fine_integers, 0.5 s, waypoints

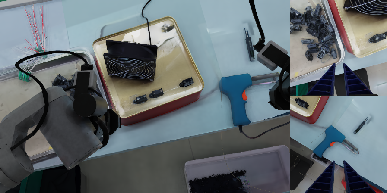R 360 -314 143, 36 6 -93, 56 -81 17, 22. L 384 92 78, 30 -15 -94, -21 -97 9, 21. Camera 157 36 855, 32 -7 -94, -22 -97 0
35990,-31379,14290,28756,9503,5647,2214,38394,9238,7757,29657,-2893,4739,2067

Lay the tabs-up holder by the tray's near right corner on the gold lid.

35984,-31365,14286,28761,9503,5647,2139,38264,10570,5407,29512,-709,4460,1922
